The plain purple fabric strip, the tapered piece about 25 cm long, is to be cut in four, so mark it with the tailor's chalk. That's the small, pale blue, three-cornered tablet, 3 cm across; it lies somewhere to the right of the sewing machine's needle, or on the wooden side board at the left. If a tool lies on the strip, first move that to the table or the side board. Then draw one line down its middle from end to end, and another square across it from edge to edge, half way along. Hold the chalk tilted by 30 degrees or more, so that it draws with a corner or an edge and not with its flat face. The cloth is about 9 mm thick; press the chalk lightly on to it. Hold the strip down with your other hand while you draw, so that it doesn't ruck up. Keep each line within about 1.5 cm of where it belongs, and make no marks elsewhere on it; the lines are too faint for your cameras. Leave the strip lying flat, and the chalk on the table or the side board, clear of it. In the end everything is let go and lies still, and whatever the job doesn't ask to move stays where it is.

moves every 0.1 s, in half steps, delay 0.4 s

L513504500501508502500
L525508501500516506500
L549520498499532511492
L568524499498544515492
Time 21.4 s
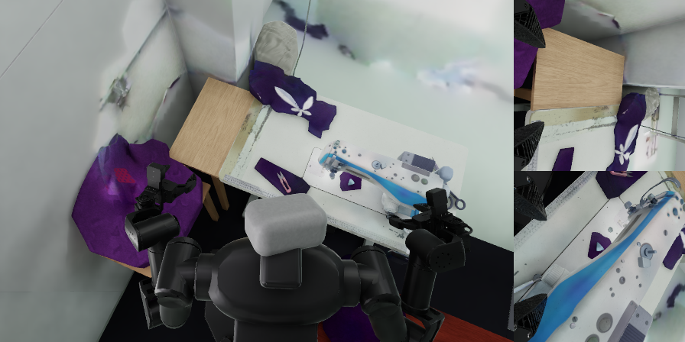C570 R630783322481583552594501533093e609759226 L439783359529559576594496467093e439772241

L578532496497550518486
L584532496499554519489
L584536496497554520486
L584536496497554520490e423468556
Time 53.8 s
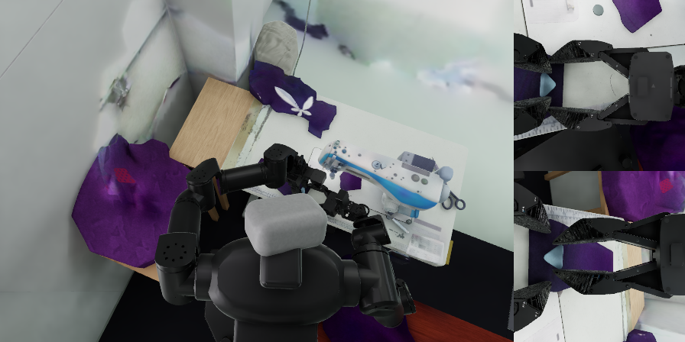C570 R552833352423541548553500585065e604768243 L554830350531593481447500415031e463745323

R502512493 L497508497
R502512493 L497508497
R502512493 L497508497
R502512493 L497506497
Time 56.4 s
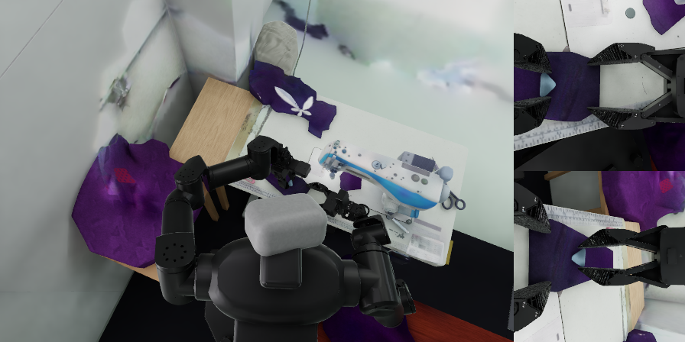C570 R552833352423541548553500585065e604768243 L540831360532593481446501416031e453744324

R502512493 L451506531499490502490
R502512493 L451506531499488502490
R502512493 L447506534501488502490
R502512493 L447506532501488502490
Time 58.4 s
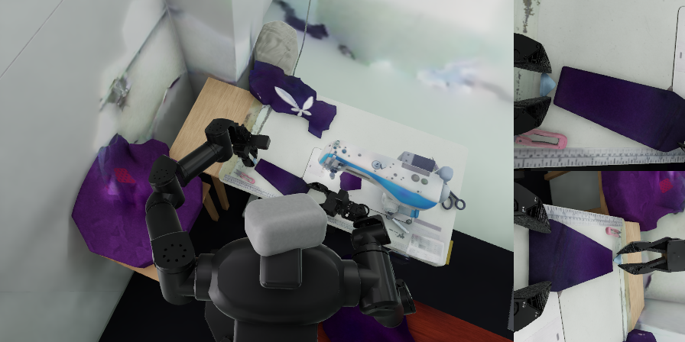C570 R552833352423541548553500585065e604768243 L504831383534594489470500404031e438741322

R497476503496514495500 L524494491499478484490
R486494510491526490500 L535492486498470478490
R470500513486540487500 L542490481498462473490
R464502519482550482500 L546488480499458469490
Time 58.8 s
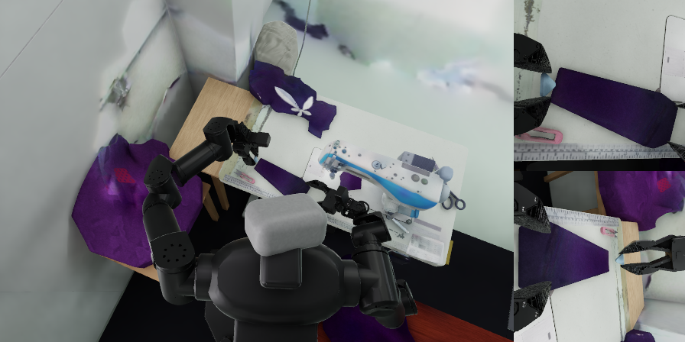C570 R551828353423542548553501585065e604768242 L505827383536593490473501404031e435741321

R458496512486540487500 L551492475498454473490
R462488513491530492500 L551494475496452480490
R481504508494516495500 L561496472495452489490
R485508504e510500507 L563498473493450498490e570566455
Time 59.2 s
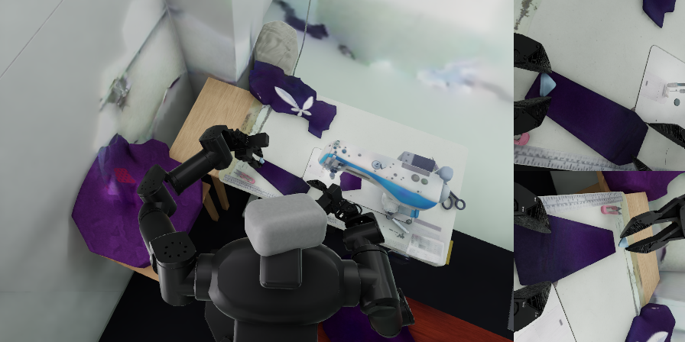C570 R550830356442555560573502568065e599768235 L513826381552585501498503400031e431746315

R499518504e528496511 L565498473490452507490e603560468
R498520501 L563502473487454514490
R498514499 L560498478487460514490
R499512498 L555502480489464514490
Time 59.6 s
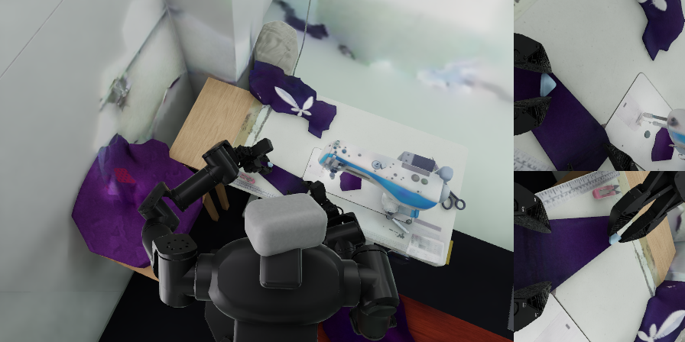C570 R545830357457562566584502553065e589771233 L522827377555581521535500406031e434757305

R502514493 L538502487492472509490
R507518488e524492497 L531502485493482504490
R506516486e524492497 L512502497495490504490e508488519
R505516488 L496496509
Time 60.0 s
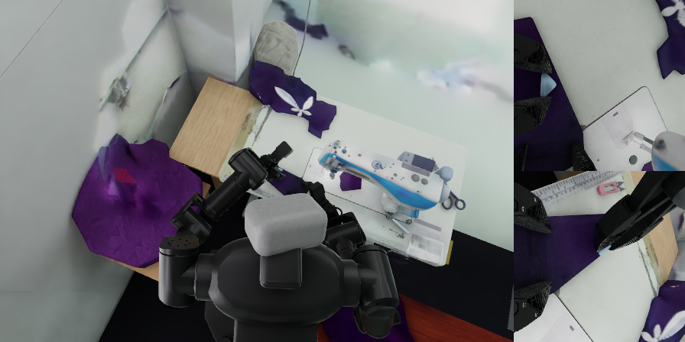C570 R545833358457562566584502554065e592770235 L532828373536588530563500422031e456766300

R504514491 L496494509
R504514491 L499496504
R504514491 L499496502
R504514491 L499498502
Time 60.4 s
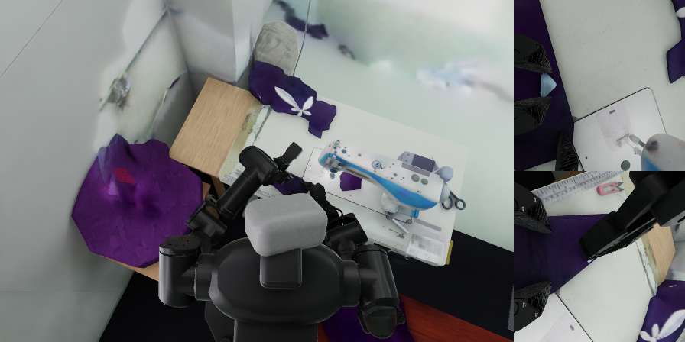C570 R545834357456560567584501554065e594770234 L537829370529591530571500430031e467765300

R504514491 L499498504
R504514491
R504514491
R504514491
R504514491
R504514491
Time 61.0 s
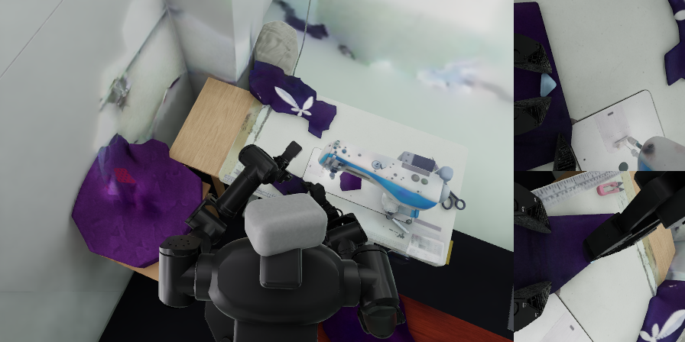C570 R545834357456560567584501554065e594770234 L536829371529591530571500430031e467765301

R504514491
R504514491 L498506501
R504514491 L494512502
R504514491 L494516500
R504514491 L498516499e478496511
R504514491 L499514498e477494513
R504514491e517494501 L491514505
R504514491e520494503 L490510493
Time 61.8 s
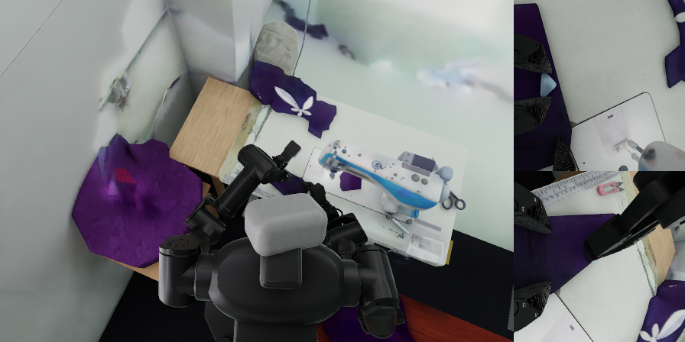C570 R545834357456560567584501554065e594769235 L536830372530591530572500430031e466765301

R504514491 L486506479
R504514491 L481506470e468508489
R504514491 L480504468e464508490
R504514491 L475506470
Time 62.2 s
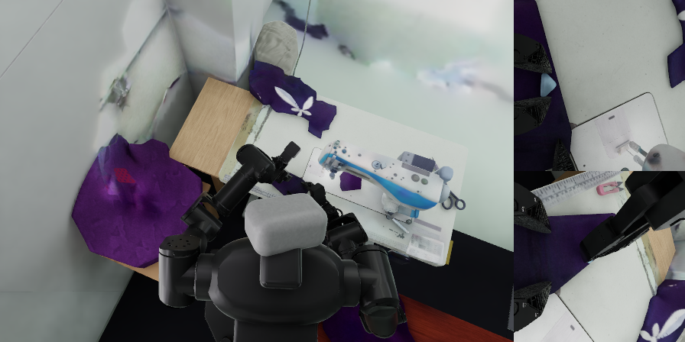C570 R545834357457560567584502553065e595769235 L536832372530590530572500430031e463764303

R504514491 L478506467
R504514491 L479506464
R504514491 L479504464e466508485
R504514491 L479504464e463504488
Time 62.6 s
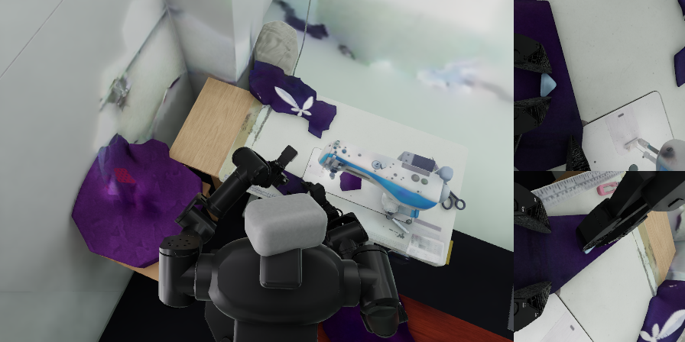C570 R545834357456560567584501554065e596769235 L533832367530590531572500430031e458766301

R504514491 L475506470
R504514491e513496500 L478506469
R504514491e513496502 L478506467
R504514491 L480506468e465500487
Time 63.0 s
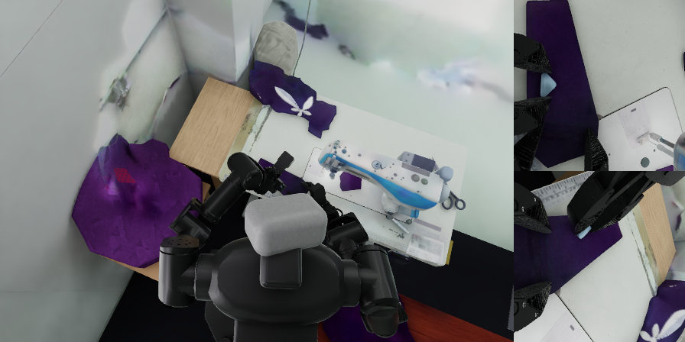C570 R545834357456560567584501554065e597769235 L529831360530591530572499430031e453768296

R504514491 L482508468e463496494
R504514491 L487496485
R504514491 L494482495
R504514491 L501470498
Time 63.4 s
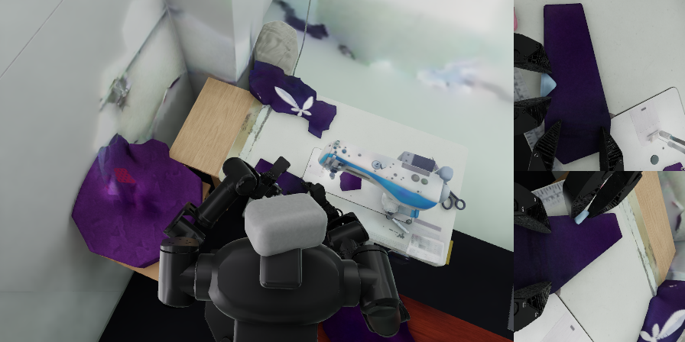C570 R545834357456560567584501554065e598769236 L525831355530590530572499430031e449769293

R504514491 L504468499e495494512
R504514491 L506480498e489492514
R504514491 L495496506
R504514491
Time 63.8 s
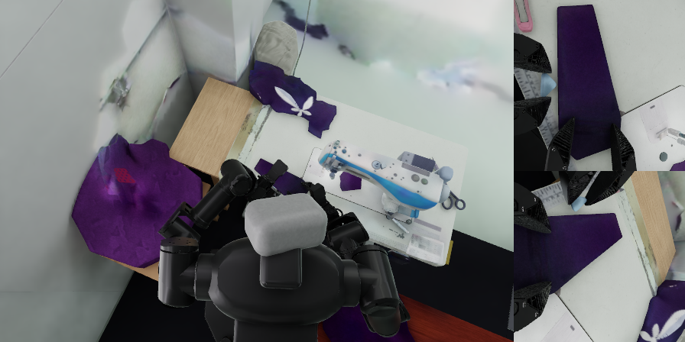C570 R545834357456560567584501554065e598769236 L523829353529591530571500430031e446769293

R504514491
R504514491
R504514491
R504514491
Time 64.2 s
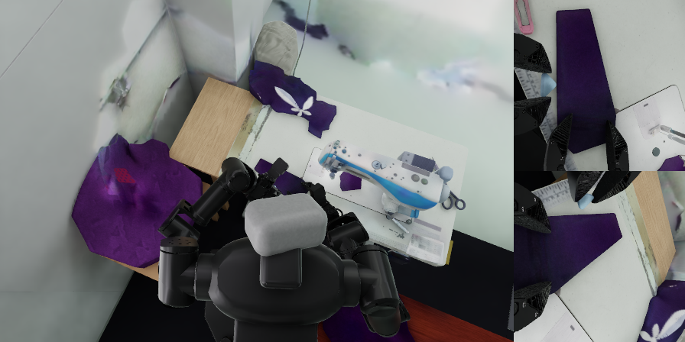C570 R545834357456560567584501554065e598769236 L524826353529591530572500430031e444767295

R504514491
R504514491
R504514491
R504514491
R504514491
R504514491
R499494502 L490502515507500494490
R494476516 L480502531513498488490
R495460512 L452502556522496483490
R497446505 L442504571529494477490e383466472
R506456492 L425512580534492475490
R511466486 L424516581536494473490
R517454474 L420520582533494472490
R523436464 L416520585533492472490
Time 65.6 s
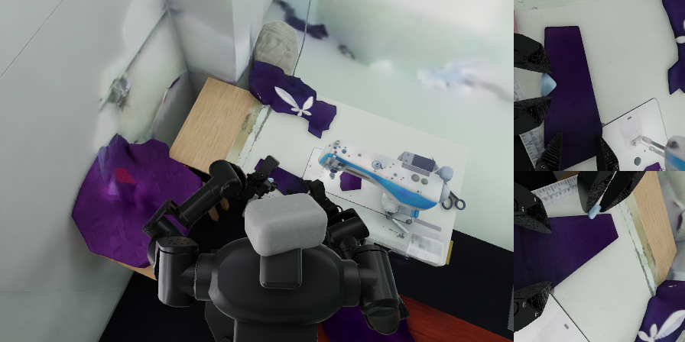C570 R544829358457562565584502554065e598769237 L519825363539582542574500432031e431764293

R525428464 L426526576528490475490
R526430461 L434530565523490479490e535532477
R521446471 L463540538513494488490e544532487
R515462481e498488473 L479550514503496495490
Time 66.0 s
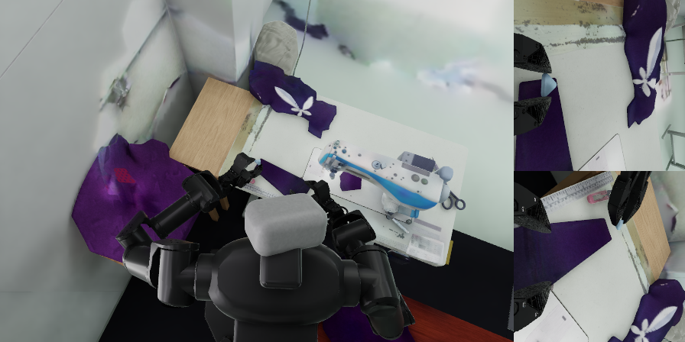C570 R547820354457562565584502554065e601766233 L506825383553556564576501436031e416760284

R507482490e496494485 L498536501
R501492498 L498526501
L502510501
R498496501 L504504499
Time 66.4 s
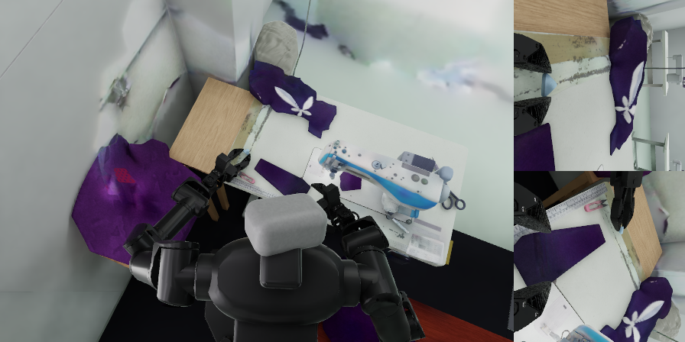C570 R552809347457562565584502554065e604762226 L495830394556539573579500439031e421764280

L503502497
L503502497
L503502497
L503502497
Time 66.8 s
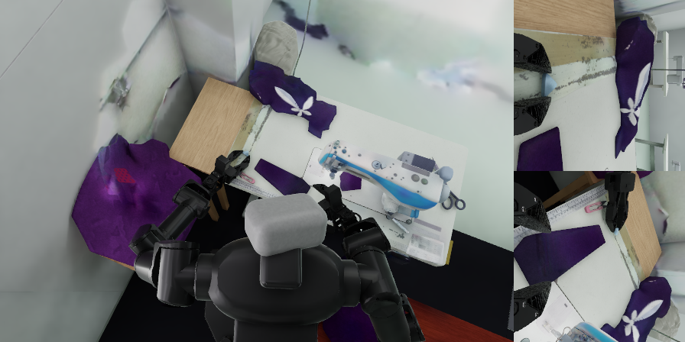C570 R552807346457562566584502554065e603762225 L494834395556539573580499440031e424766280

hold
hold
L501500498500500500518
L502500499500500500518
L500500500500500500516
L498500501500500500507
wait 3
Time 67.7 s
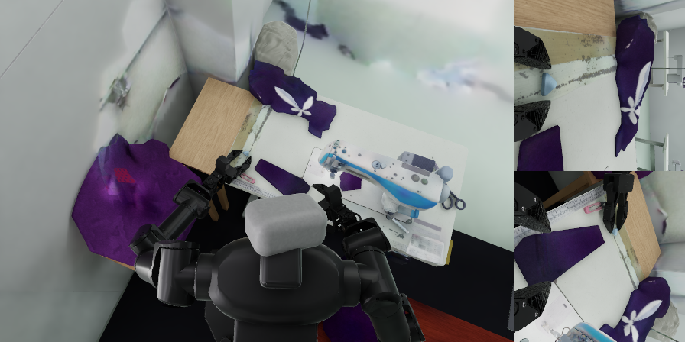C570 R552807346457562566584502554065e603762225 L495835394556539573580500439044e424766280

hold
L497484497
L493470492
L485452484
L478444475
L472440467
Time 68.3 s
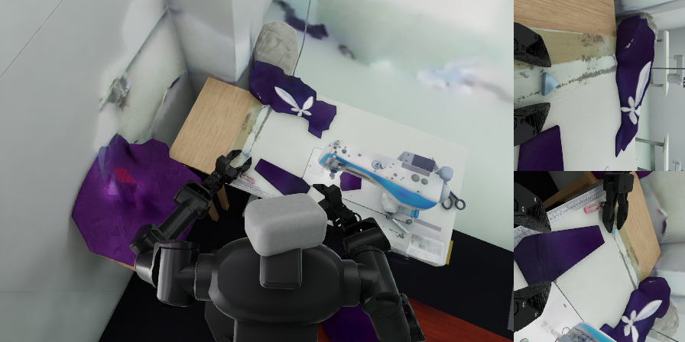C570 R552807346457562566584502554065e603762225 L495834394556539573579499439048e423765280

L470440461
L476456467
L483468478e474482476
L493484490e491494484
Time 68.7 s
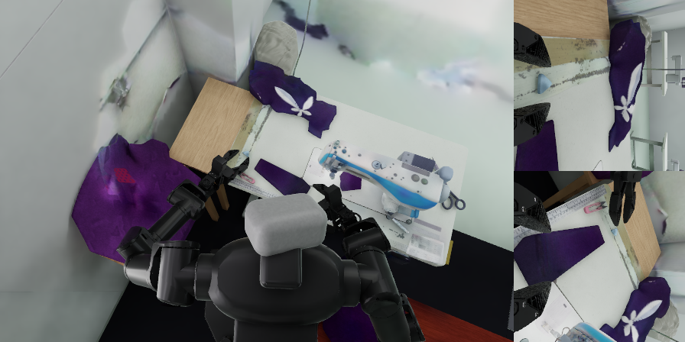C570 R552807346457562566584502554065e603762225 L492825390556539573580499439048e415761276

L498494499
hold
hold
hold
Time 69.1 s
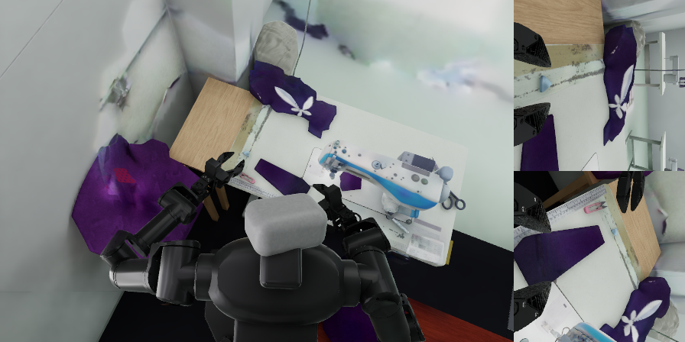C570 R552807346457562566584502554065e603762225 L487817385556539573580499439048e407756271

hold
hold
hold
hold
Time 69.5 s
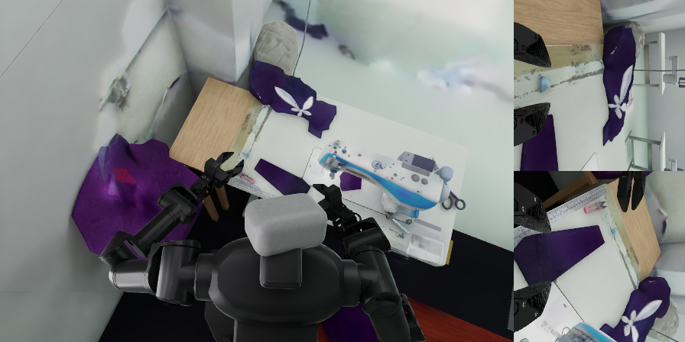C570 R552807346457562566584502554065e603762225 L487817384556539573580500439048e407756271

hold
hold
hold
hold
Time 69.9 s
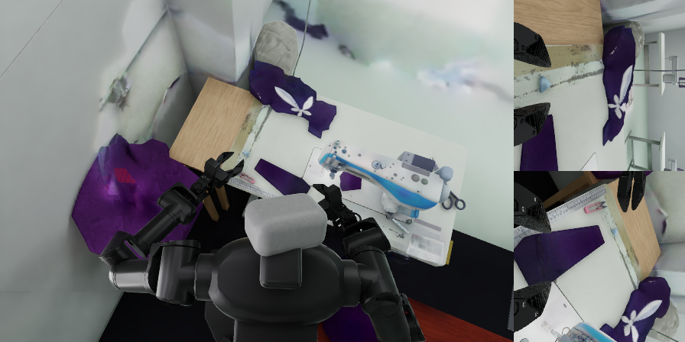C570 R552807346457562566584502554065e603762225 L487817384556539573580500439048e407756271

hold
hold
hold
hold
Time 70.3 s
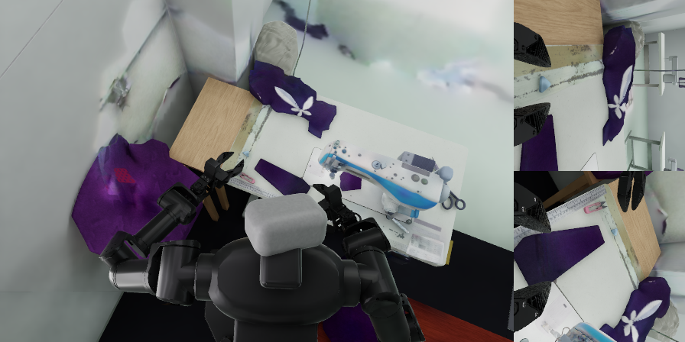C570 R552807346457562566584502554065e603762225 L487817384556539573580500439048e407756271

done
